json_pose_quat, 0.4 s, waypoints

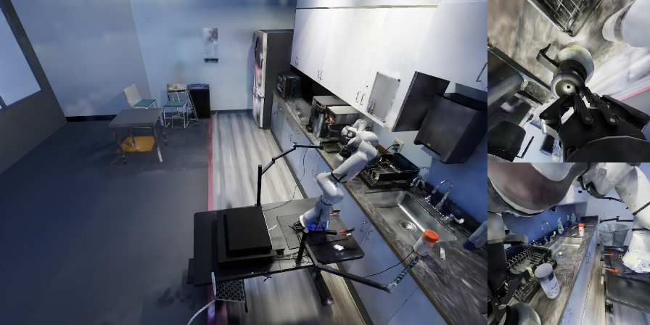R 487 553 213, 2 32 -95, -82 -54 -20, 22. Camera -796 -1037 1280, 16 81 -56, 98 -19 0
{"arm": {"position": [0.487, 0.553, 0.213], "rotation": [0.151, -0.874, 0.458, 0.065], "gripper": 0.022}}

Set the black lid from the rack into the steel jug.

{"arm": {"position": [0.493, 0.559, 0.219], "rotation": [0.153, -0.880, 0.441, 0.087], "gripper": 0.000}}
